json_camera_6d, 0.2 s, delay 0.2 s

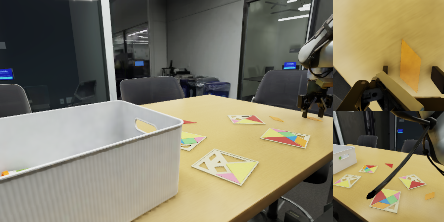R 660 24 885, 2 97 25, -100 2 0, 68. Camera 273, -2 -97 -26
{"arm": {"position": [0.660, 0.024, 0.885], "rotation": [0.002, 0.252, -0.968, -1.000, 0.022, 0.004], "gripper": 0.068}}

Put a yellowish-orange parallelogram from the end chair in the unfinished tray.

{"arm": {"position": [0.660, 0.023, 0.885], "rotation": [0.001, 0.257, -0.966, -1.000, 0.016, 0.003], "gripper": 0.027}}
